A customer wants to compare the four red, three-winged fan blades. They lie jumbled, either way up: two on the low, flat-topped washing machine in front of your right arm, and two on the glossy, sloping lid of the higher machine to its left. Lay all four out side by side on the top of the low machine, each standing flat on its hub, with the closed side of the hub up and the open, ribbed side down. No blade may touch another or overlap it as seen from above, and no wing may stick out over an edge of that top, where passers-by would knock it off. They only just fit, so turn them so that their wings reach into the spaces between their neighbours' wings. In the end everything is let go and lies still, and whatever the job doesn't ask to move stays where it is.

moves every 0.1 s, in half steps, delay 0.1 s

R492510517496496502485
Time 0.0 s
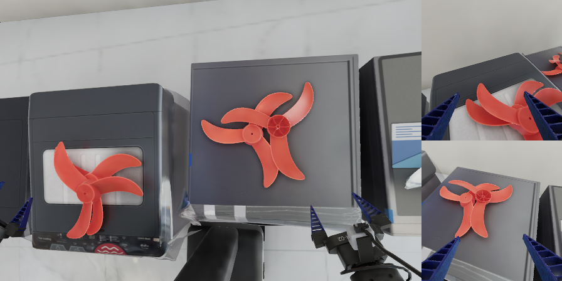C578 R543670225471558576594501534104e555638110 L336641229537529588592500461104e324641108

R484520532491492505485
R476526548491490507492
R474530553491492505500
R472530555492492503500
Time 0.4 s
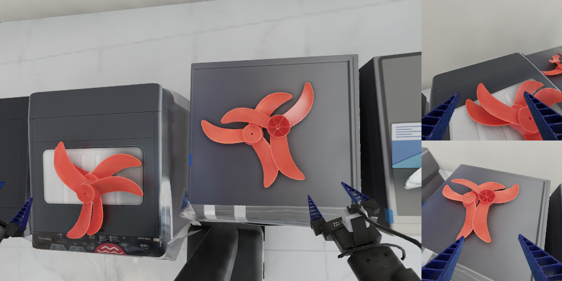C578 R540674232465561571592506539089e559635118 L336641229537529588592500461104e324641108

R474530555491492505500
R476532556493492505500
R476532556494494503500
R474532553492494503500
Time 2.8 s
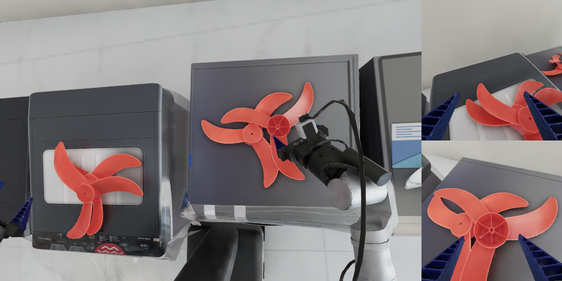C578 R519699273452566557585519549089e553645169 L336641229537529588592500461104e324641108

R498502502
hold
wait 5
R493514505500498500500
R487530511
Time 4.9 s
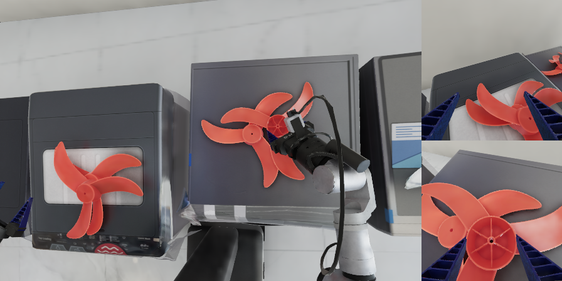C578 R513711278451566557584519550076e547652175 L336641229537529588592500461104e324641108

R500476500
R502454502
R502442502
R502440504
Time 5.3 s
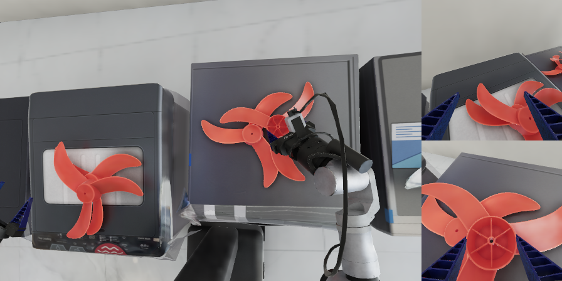C578 R513707277451567556584520550076e548650174 L336641229537529588592500461104e324641108

R502446502
R500468502
R500486504
hold
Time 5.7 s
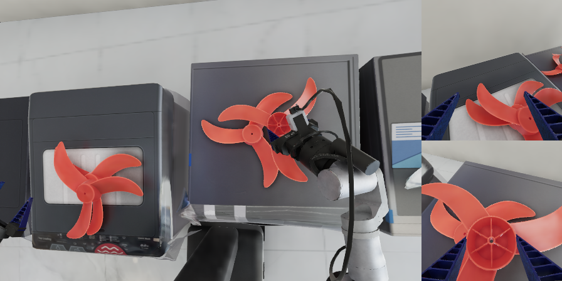C578 R513698278451566556584520550076e549646175 L336641229537529588592500461104e324641108

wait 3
R494490497491504507490
R491482495482510514490
R477470493478514518490
R467466488476514519490
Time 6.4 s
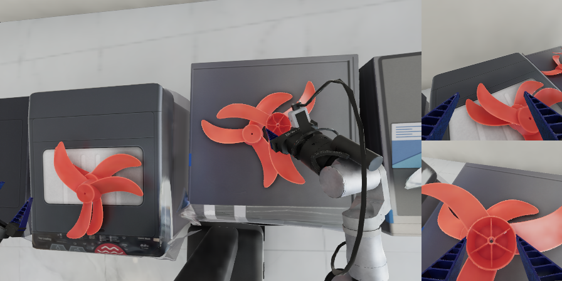C578 R512695277449568553585530543076e549644177 L336641229537529588592500461104e324641108

R459458487475514521490
R455458485473514521490
R452456482476514519490
R452456482476514519490
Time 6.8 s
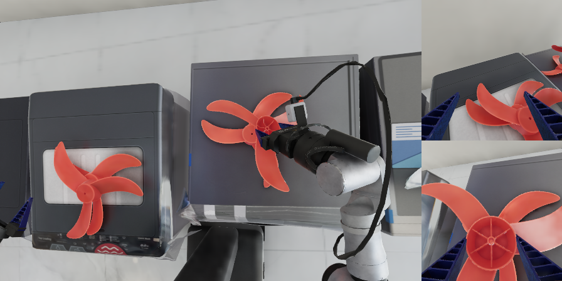C578 R503687273444569545583550525076e547641180 L336641229537529588592500461104e324641108

R452456480476512519490 L520494502500500500485
R450456482476512519490 L542488507500500500485
R448458482478512520490 L561490511500506498492
R448456482478512520490 L567494512501510492500
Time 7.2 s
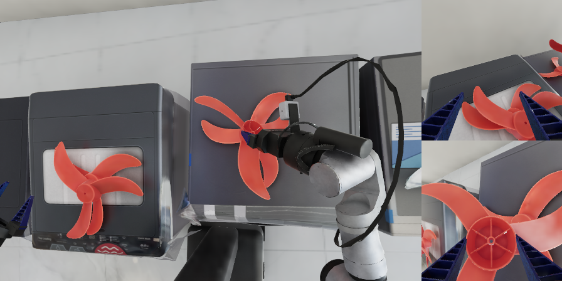C578 R493678269438568539576565506076e546638183 L341639230537529588592499461090e323640108

R450456480478512518490 L569498514502512486500
R448454482478512518490 L571498516502514484500
R448456482478512518490 L569498516500516484500
R448456482480512520490 L569496516500516482500
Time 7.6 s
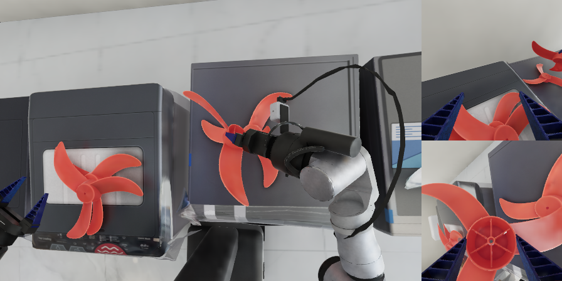C578 R482669265433566533566574485076e544636184 L355639233547524585588491453089e322640112

R448456480480510520490 L569494516502516480500
R448456480478512518490 L569494514502518480500
R448456482478512518490 L567492512502520480500
R448456482480512518490 L565492513500518480500
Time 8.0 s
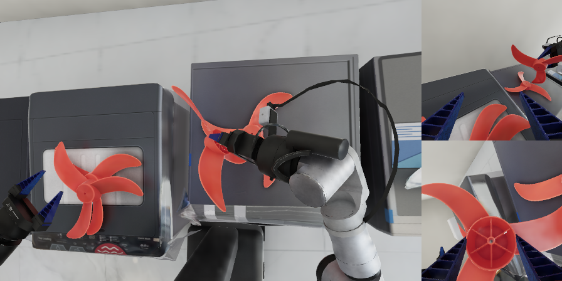C578 R472661261427562529552578466076e543636186 L369637236561515578579479442089e319643119

R448458482478512520490 L563490513500518478500
R446456480478510520490 L563488511502518478500
R448456480480512520490 L561486511502518478500
R448456480480512518490 L563486509500520478500
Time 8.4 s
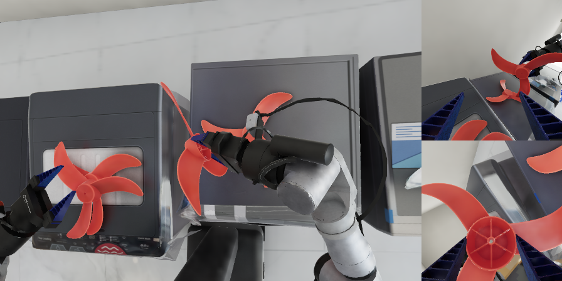C578 R461652257421556526537577448076e542635187 L383635238572504569566468432089e318648128

R450460480478512518490 L561484511500518478500
R448458482478512520490 L559482511502518478500
R446460480476512519490 L559482509503518476500
R446460480476514519490 L559482509500518478500
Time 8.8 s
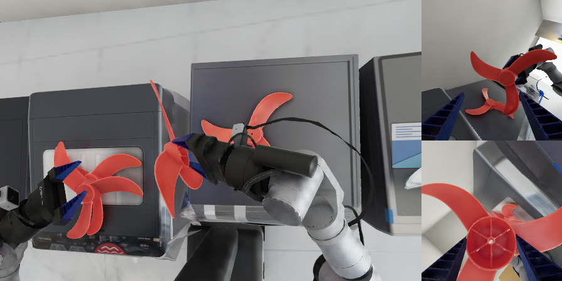C578 R450643254416549525520570432076e542635187 L395631240581491558551460424089e320654139

R446460478475514521490 L559484511500518480500
R452464480478512520490 L553484512502516482500
R473480489487506511490 L533492508501510488500
R477484491489506509490 L528492505501508490500
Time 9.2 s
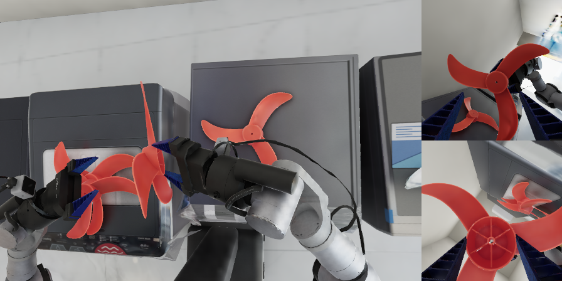C578 R440635250412541526504559419076e542635188 L407628242585479549536455418089e324661150

R473480491485510512490 L531492508499508490500
R473482489487508513490 L529494507499508492500
R485488494491506507490 L519496506501504494500
R490494497493504505490 L518498504500504496500
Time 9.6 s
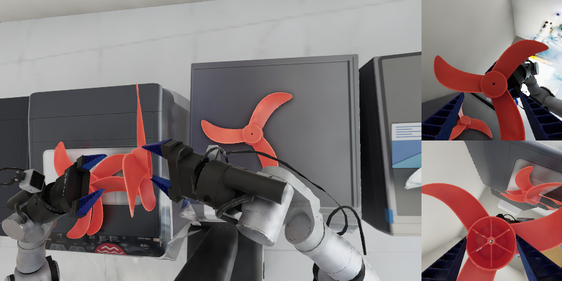C578 R435632249411536527494550414076e542635188 L412627243586474544528453416089e327665156

R492494497493504505490 L516498504500502496500
R494496497493504505490 L513498506500502496500
R496500500496502504490 L512498503
R498500502496502502490 L510498503500502498500
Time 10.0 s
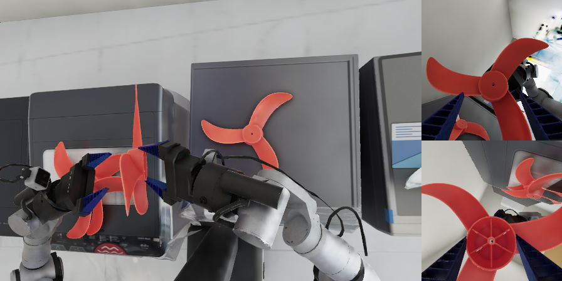C578 R433630248410534527491546412076e542635187 L415626244586471542526453416089e329666158

R496498500496504504490 L510498503
R496496500498504504490 L510500503500502498500
R498500500496502504490 L510500503
L506500503
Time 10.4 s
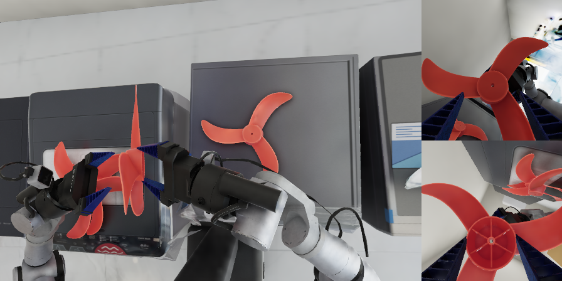C578 R432630248410533528488543411076e542635187 L417626245586470541524452415089e330667160

hold
hold
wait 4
L513500506498500498500
L529498509
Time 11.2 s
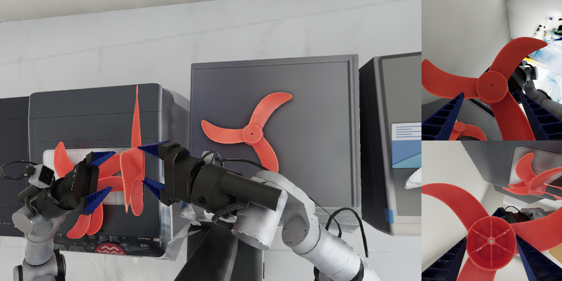C578 R432630248410533528487542410076e542635187 L418626245586470541524452416089e330667161

L535498508
L532496506
L526496503
L514498500
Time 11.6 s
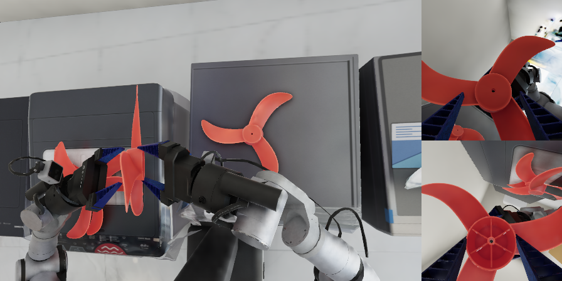C578 R432630248410533528487542410076e542635187 L424626247586470542524451416089e331667164

L512498499
L514498502
L514498502
L512500501
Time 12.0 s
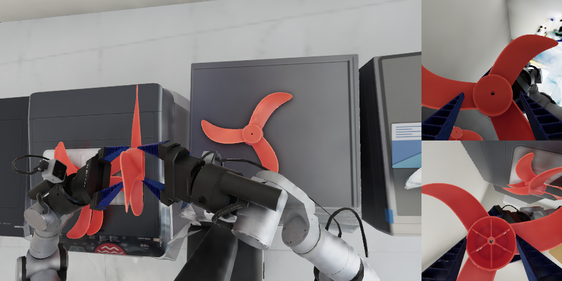C578 R432630248410533528487542410076e542635187 L427625248586470542524451416089e332667166

L508500501
L508500501
L510500503
L510500501
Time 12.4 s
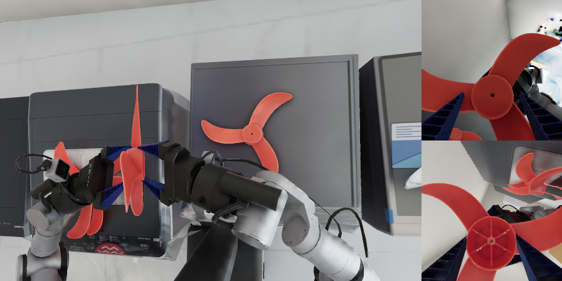C578 R432630248410533528487542410076e542635187 L429625248586470541524452416089e333667168

L504498500498500500460
L502498500498500500460
L500500498500502500460
L500500498502500500460
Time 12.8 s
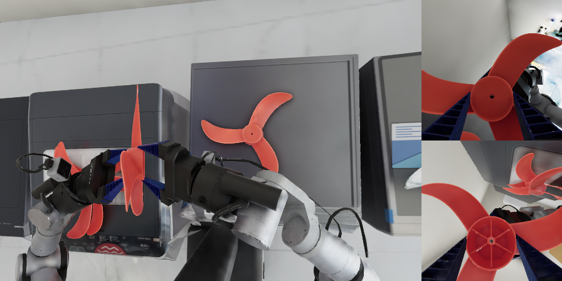C578 R432630248410533528487542410076e542635187 L429625249586470542523451416066e333666168

L500500498502500500460
L500500498500500500460
hold
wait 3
R500500498500500500514
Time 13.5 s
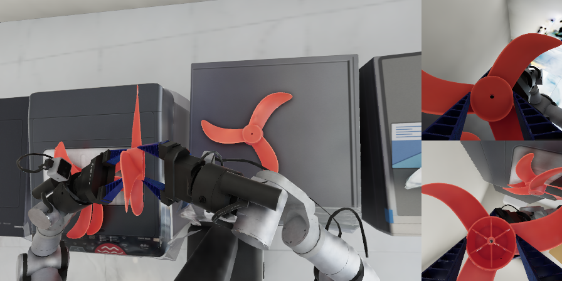C578 R432630248410533528487542410076e542635187 L429625249586469542523451416066e333667168

R500500498500500500513
R500500500500500500511
hold
hold
